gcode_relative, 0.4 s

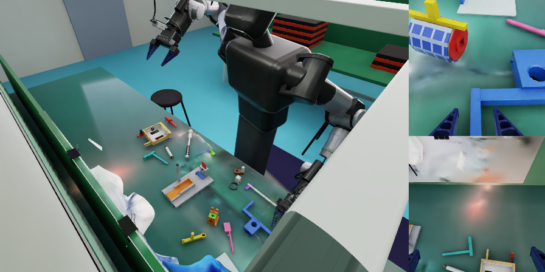R 342 -314 488, 79 23 -57, 28 -96 0, 103. L 186 408 27, 89 17 -43, 18 -98 0, 35. Camera 644 618 871, -39 -65 -65, -86 51 0

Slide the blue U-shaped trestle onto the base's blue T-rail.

T2 G91 G1 X3.9 Y0.8 Z-8.6 A0.0 B0.0 C0.0 S33.9
